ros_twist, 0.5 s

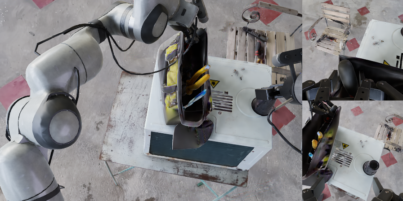R 403 -278 615, 44 12 -89, 23 -97 -2, 88. L 690 -103 464, 11 -53 -84, -98 -18 -2, 44. Camera 4 59 1438, 41 0 -91, -1 -100 0

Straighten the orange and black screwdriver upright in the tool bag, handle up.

right_twist: {linear: {x: 0.000, y: 0.000, z: 0.000}, angular: {x: 0.00, y: 0.00, z: 0.00}}
right_gripper: {position: 0.088}
left_twist: {linear: {x: 0.002, y: 0.000, z: 0.000}, angular: {x: 0.00, y: 0.00, z: 0.00}}
left_gripper: {position: 0.000}
